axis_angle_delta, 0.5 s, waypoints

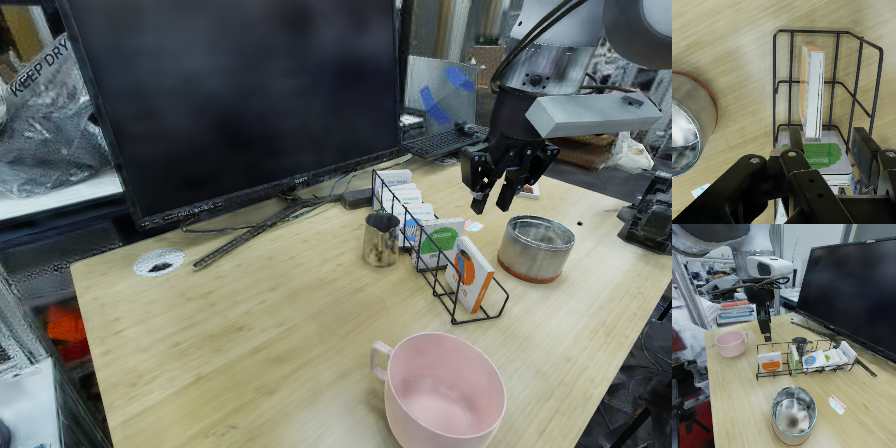R 504 22 192, 7 -5 -100, 54 84 0, 39. Camera 369 504 428, 58 -62 -53, -73 -69 2

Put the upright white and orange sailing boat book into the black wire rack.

done
